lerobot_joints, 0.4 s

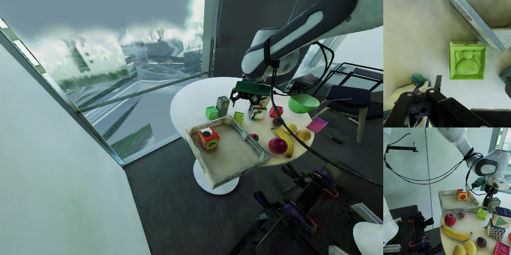R joints 6 28 -14 -109 12 135 46, 631 -81 97, 1 0 -100, 81 58 0, 79. Camera 311 446 516, 59 -37 -72, -54 -84 -1
{"j1.pos": 5.7, "j2.pos": 28.3, "j3.pos": -13.8, "j4.pos": -108.8, "j5.pos": 11.7, "j6.pos": 135.1, "j7.pos": 45.9, "grip.pos": 91}

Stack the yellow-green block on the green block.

{"j1.pos": 5.5, "j2.pos": 32.2, "j3.pos": -12.6, "j4.pos": -110.3, "j5.pos": 12.8, "j6.pos": 140.0, "j7.pos": 45.9, "grip.pos": 91}
